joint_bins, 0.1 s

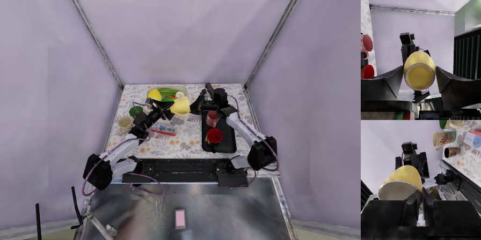R joints 24 80 64 -5 -53 78, 268 -16 323, 20 96 -21, -12 -19 -97, 6. L joints -30 60 34 35 16 -99, 272 60 347, 69 -71 16, -3 19 98, 72. Camera -181 11 972, 51 1 -86, 1 -100 -1

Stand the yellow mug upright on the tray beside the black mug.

128 128 128 130 127 124 1 128 128 128 129 128 128 94
